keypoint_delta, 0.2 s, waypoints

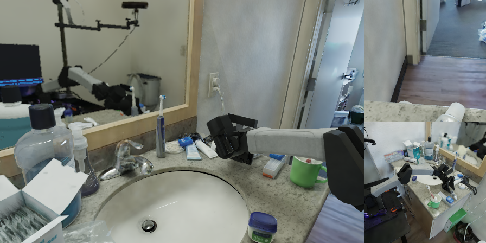R 238 376 710, 59 26 77, 79 0 -61, 49. Camera 396, 1 34 94, 100 -4 0

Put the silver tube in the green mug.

R503490502479497517519502487
